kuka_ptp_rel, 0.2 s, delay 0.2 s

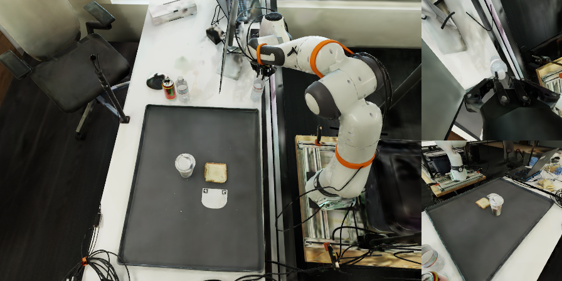R joints -24 19 -40 -114 15 127 -131, 290 -516 197, -1 1 -100, -87 50 2, 26. Camera 473 392 1272, 3 -45 -89, -100 -6 -1

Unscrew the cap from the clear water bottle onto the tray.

PTP_REL {A1 0.01, A2 -1.35, A3 -0.06, A4 0.93, A5 -1.31, A6 -1.74, A7 0.80}
GRIP(15.2)
